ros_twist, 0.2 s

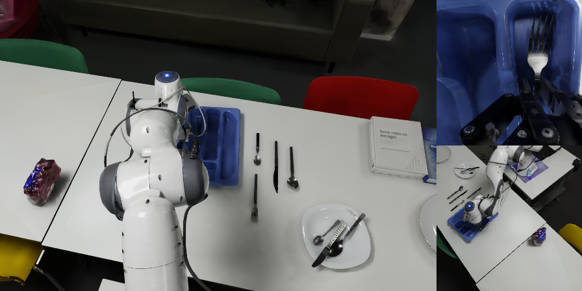R 692 223 20, -3 1 -100, -8 100 2, 19. Camera 12 -95 1110, 53 12 -84, 22 -98 0

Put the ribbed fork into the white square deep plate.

twist: {linear: {x: 0.000, y: 0.000, z: 0.001}, angular: {x: 0.00, y: -0.01, z: 0.00}}
gripper: {position: 0.011}
